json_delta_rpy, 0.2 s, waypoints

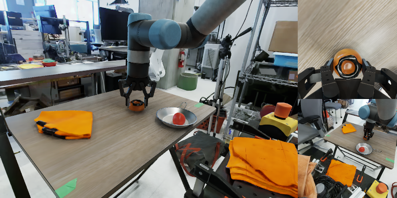R 678 -10 29, -1 0 -100, -67 -74 0, 52. Camera 252 408 279, 62 -70 -36, -73 -68 6

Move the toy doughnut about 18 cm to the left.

{"arm": {"position": {"x": -0.1, "y": 1.9, "z": -3.0}, "rotation": {"roll": 0.1, "pitch": 0.0, "yaw": 0.0}, "grip": 0.47}}
